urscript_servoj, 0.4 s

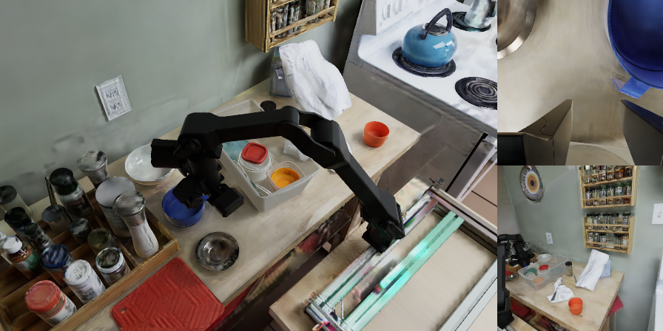R joints 43 129 113 -78 6 -48, 321 269 73, 1 -13 -99, 100 1 1, 31. Camera -147 556 815, 50 -43 -75, -64 -77 0
servoj([0.7421, 2.2489, 1.9653, -1.3647, 0.1028, -0.8351])
rq_move(163)

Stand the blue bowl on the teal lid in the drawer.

servoj([0.7767, 2.3307, 2.1643, -1.4406, 0.1049, -1.1079])
rq_move(165)
